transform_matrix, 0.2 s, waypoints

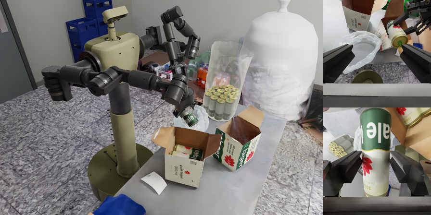R 520 -55 326, -17 55 -82, -48 -77 -42, 51. L 409 81 420, 51 -29 -81, -7 -95 29, 78. Camera 935 -886 982, -46 68 -56, 83 56 0
right matrix: 0.860 -0.481 -0.173 0.520 -0.322 -0.772 0.548 -0.055 -0.397 -0.416 -0.818 0.326; gripper: 0.051
left matrix: 0.855 -0.070 0.514 0.409 0.095 -0.953 -0.287 0.081 0.510 0.294 -0.808 0.420; gripper: 0.078

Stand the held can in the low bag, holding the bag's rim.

right matrix: 0.784 -0.596 -0.173 0.518 -0.383 -0.684 0.621 -0.051 -0.488 -0.421 -0.764 0.330; gripper: 0.040
left matrix: 0.850 -0.076 0.522 0.410 0.096 -0.951 -0.295 0.071 0.518 0.301 -0.801 0.424
